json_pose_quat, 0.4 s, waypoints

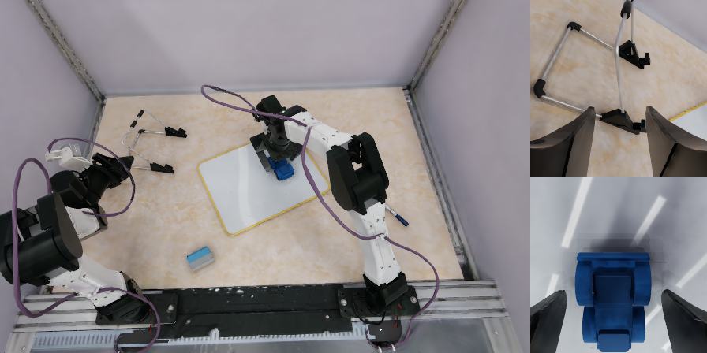R 424 -74 31, 29 13 -95, 42 -91 1, 86. L 387 381 114, 98 -15 -15, -3 -81 58, 44. Camera -115 -33 874, 50 0 -87, -3 -100 -2
{"right": {"position": [0.424, -0.074, 0.031], "rotation": [0.032, -0.964, -0.212, -0.158], "gripper": 0.086}, "left": {"position": [0.387, 0.381, 0.114], "rotation": [0.246, 0.737, 0.180, 0.602], "gripper": 0.044}}

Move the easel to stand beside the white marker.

{"right": {"position": [0.425, -0.073, 0.060], "rotation": [0.040, -0.960, -0.210, -0.178]}, "left": {"position": [0.419, 0.378, 0.116], "rotation": [0.242, 0.736, 0.181, 0.605]}}
